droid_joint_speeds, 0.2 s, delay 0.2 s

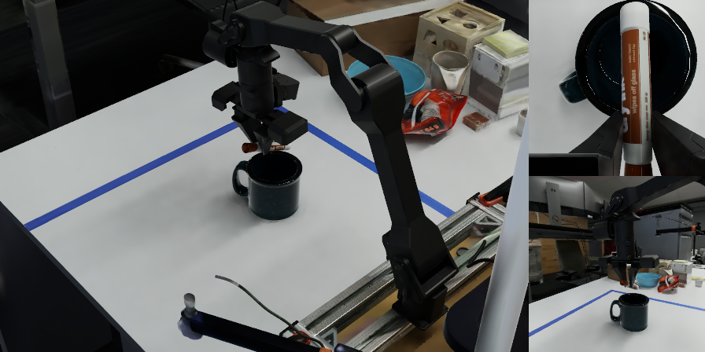R joints 0 117 104 -79 4 88, 385 -10 150, -3 -6 -100, -100 -3 3, 13. Camera -422 713 943, 58 -53 -62, -67 -74 0

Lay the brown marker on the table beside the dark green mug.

[-0.04, -0.15, -0.22, 0.16, 0.05, -0.30, 1.00]
